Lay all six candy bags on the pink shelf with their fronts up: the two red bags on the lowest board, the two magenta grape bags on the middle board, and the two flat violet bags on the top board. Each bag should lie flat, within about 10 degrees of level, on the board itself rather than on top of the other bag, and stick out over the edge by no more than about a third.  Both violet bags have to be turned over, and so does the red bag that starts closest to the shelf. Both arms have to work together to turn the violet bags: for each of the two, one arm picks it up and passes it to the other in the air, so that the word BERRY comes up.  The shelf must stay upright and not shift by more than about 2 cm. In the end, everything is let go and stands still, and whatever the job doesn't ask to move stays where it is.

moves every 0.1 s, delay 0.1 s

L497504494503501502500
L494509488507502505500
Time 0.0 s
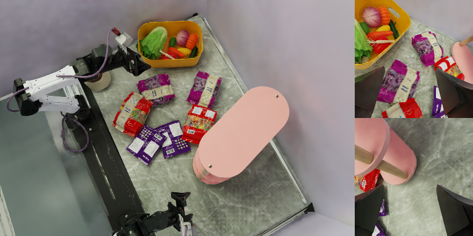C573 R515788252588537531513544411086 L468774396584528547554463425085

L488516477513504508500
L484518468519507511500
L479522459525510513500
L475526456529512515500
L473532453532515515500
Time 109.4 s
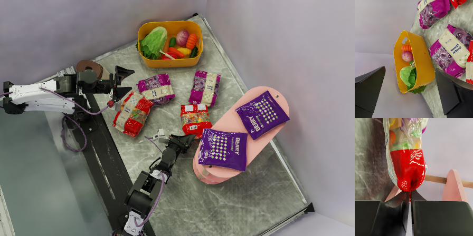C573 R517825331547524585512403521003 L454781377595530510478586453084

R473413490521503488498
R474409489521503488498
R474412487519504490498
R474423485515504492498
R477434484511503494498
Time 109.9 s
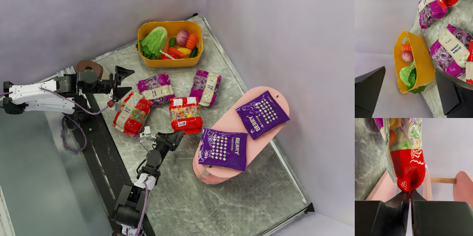C573 R503802331548508587504400507003 L454781377595530510478586453084

R480440485508502496498
R489440496514498498498
R495437509520494500498
R500427525530488501498
R501414538537482502498
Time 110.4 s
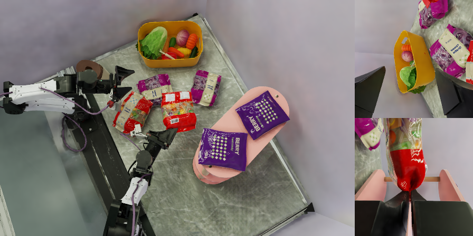C573 R498788332545502589505400500003 L454781377595530510478586453084

R500405544543476501498
R500398542546474500498
R496392538547472499498
R492388534547470498498
R488387530546469498498
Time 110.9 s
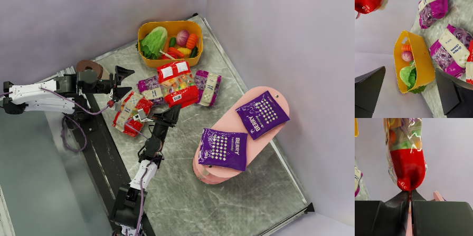C573 R500766355524470592517408466003 L454781377595530510478586453084

R488389526545468499498
R489399521542469503498
R491409517538470506498
R494423511534470511498
R497434507532470515498
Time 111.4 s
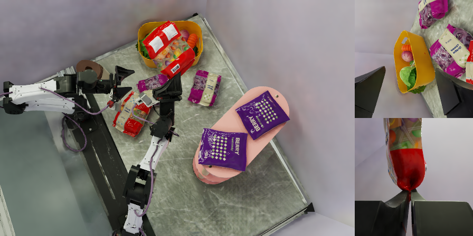C573 R498738371500436577537428441003 L454781377595530510478586453084

R498446502529468522498
R499455500527466526498
R501467496524464532498
R503474495522464536498
R504485495519464539498
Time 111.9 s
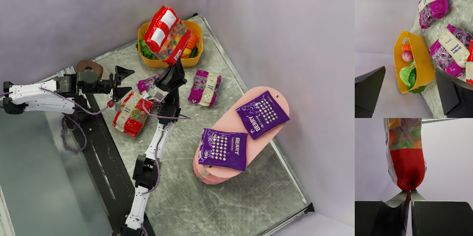C573 R497721375494414551573462444003 L454781377595530510478586453084

R506492496517464541498
R510501497515466543498
R514508498514467545498
R515516498513470546498
R515526498512471547498
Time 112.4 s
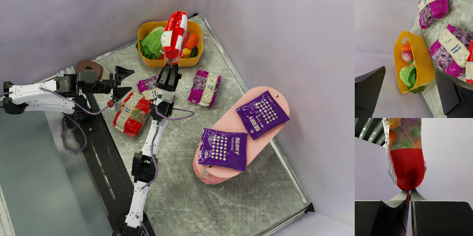C573 R498720375520409536597512477003 L454781377595530510478586453084

R513535496511474548498
R509527486514477549498
R503518469519483548498
R500512456522488547498
R497514449520493542498
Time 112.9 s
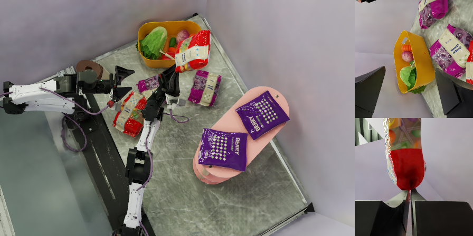C573 R503753379565439545569573499003 L454781377595530510478586453084

R497520447519496538498
R495527448515499532498
R493533452512501528498
R490536456509502524498
R487537459507502521498
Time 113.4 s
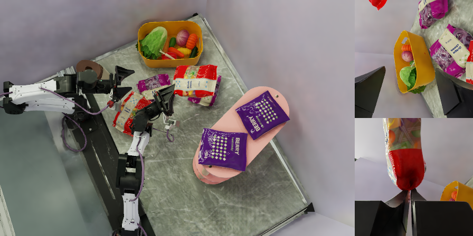C573 R501776364587470540532595501003 L454781377595530510478586453084

R485539463504503519498
R485542466503503518498
R488539469502504516498
R491538471502505515498
R499528474502506512498
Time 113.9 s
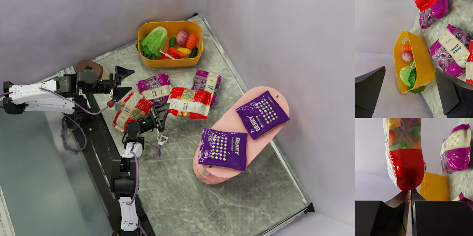C573 R496799354593490536512599496003 L454781377595530510478586453084

R505520476503507510498
R506504482504505506498
R505494486504504503498
R504486490504503501498
R504483491504502501498
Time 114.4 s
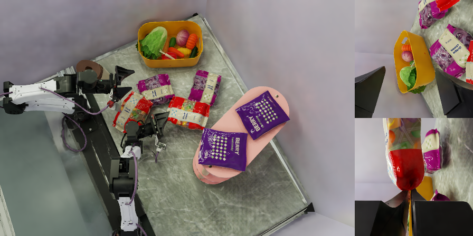C573 R496810349595500532502600495003 L454781377595530510478586453084

R503483491503502500498
R503483492503502500498
R503483492503502500498
R503483492503502500498
R503483492503501500498
R503482492503501500498
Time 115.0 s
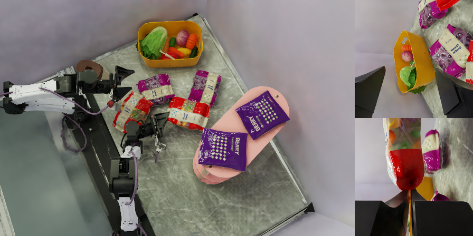C573 R496810349595500531502600495003 L454781377595530510478586453084

R503483492
R503483492
R503483492
R503483492
R503483492
R503483493
R502487496
R501496498
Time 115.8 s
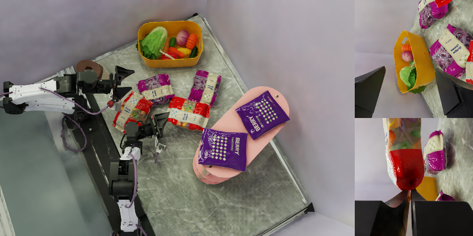C573 R496805347595499531502600499003 L454781377595530510478586453084

R501503499
R501505499
R501505499
R501505499
R501505499
R501505499
R501505499
R501505499
R500504500
R500504500
R500503500
R500503500
R498502503499494501498
R496502505499488503498
R497503506499487504498
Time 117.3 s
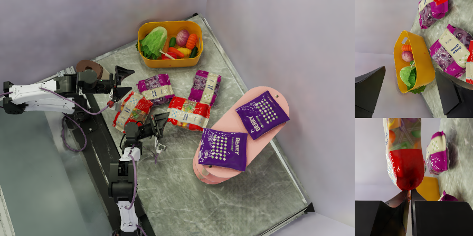C573 R495806347595499532501600498003 L454781377595530510478586453084

R501499508500488506498
R507499510501498504498
R512505510499507502498
R522507505500515500498
R532507500503520499498
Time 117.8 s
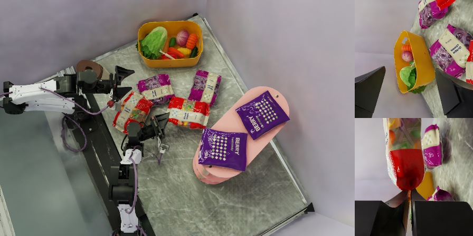C573 R497807349593504536497600495003 L454781377595530510478586453084

R543512491502521499498
R552515484500521499498
R545510485500517499498
R544506488501516499498
R542506491501515499498
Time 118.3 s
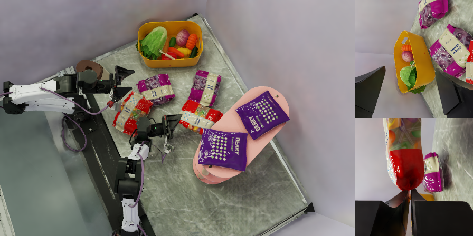C573 R511809344598503518498600497003 L454781377595530510478586453084

R534506495501512500498
R538509494499512500498
R542511491498514500498
R534511494499511500498
R537512494498512500498
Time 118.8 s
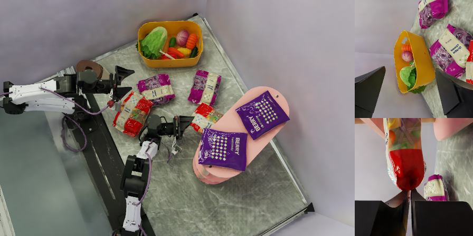C573 R526808340600502502498600500003 L454781377595530510478586453084

R539513492498513501498
R544512495498514501498
R548512494498515501498
R548515492497515501498
R545518493497514501498
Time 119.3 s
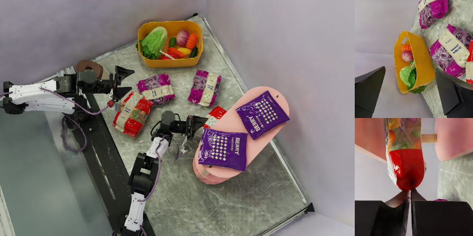C573 R541809338599502488498600502003 L454781377595530510478586453084

R541520495496510501498
R539521497496506501498
R536523499496504501498
R532524503496502501498
R524520506497500501498
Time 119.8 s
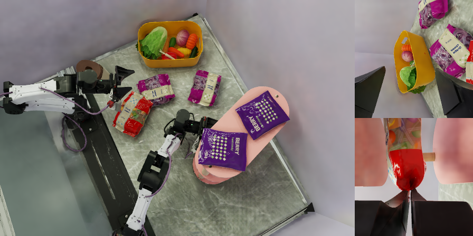C573 R554813335598502478498600501003 L454781377595530510478586453084

R516520508497499501498
R512519508
R511519508
R510517506
R509517504
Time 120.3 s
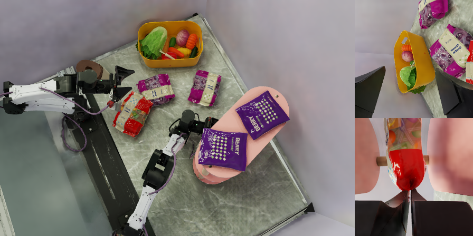C573 R558819336598502478498600500003 L454781377595530510478586453084

R508515503
R508513504
R508514504
R507515504
R507513503
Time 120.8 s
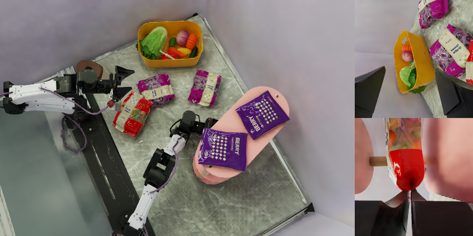C573 R559823337598503478497600499003 L454781377595530510478586453084

R507510503
R507507503
R507504503
R506505502
R506506502
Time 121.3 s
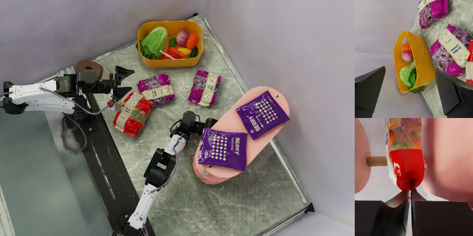C573 R559824337598503478497600499003 L454781377595530510478586453084

R506506502
R506506502
R506506502
R506506502
R505506502
R503505501
R501503501
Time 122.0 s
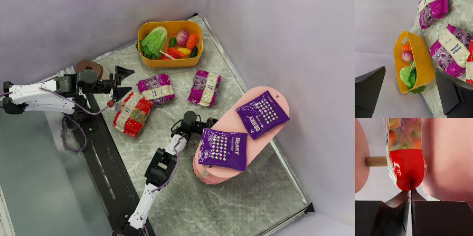C573 R561824337598502478497600498003 L454781377595530510478586453084

R500503501
R500502500
R500502500
R500502500
R500502500
R500502500
R500502500
R500502500
R500502500
R500502500
R500502500
R500502500
R500502500
R500502500501500500540 L504497505500497500500
R500502500501500500540 L508494510499494500500
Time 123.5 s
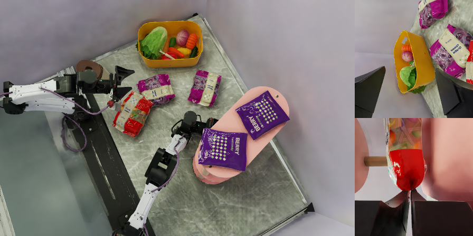C573 R561824337598502478498600498008 L454781377595530510478586453084

R493498503500500500540 L516488518498488500500
R484505505495499503516 L522481525497483499500
R474503508494499504512 L526474531497479496500
R467502511493499504506 L527471535497476494500
R456499516493498504500 L525470534498476492500
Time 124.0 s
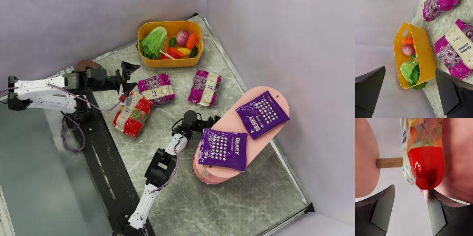C573 R561819338597500476501600505052 L462779385590536524480583449084

R448494520493498504500 L522469532498476490500
R443487521491495505500 L516472526499480490500
R446481516488494506500 L512476521499484491500
R447483509487485508500 L507482513499489492500
R445491503485476511500 L504485507499493494500
